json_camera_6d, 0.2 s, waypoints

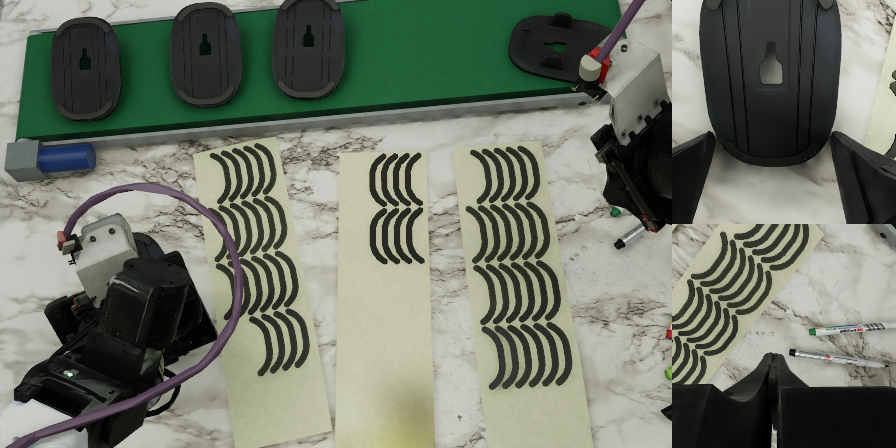R 263 -34 763, -36 -12 92, 73 -65 20, 0. L -204 107 876, -21 -32 92, 92 -38 7, 87. Camera 852, -9 -38 -92
{"right": {"position": [0.263, -0.034, 0.763], "rotation": [-0.582, -0.747, -0.322, 0.728, -0.655, 0.204], "gripper": 0.000}, "left": {"position": [-0.204, 0.107, 0.876], "rotation": [-0.329, -0.867, -0.374, 0.922, -0.381, 0.074], "gripper": 0.087}}

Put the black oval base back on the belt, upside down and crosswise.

{"right": {"position": [0.263, -0.035, 0.763], "rotation": [-0.582, -0.747, -0.322, 0.728, -0.655, 0.203], "gripper": 0.000}, "left": {"position": [-0.203, 0.112, 0.880], "rotation": [-0.327, -0.874, -0.358, 0.923, -0.376, 0.075], "gripper": 0.087}}
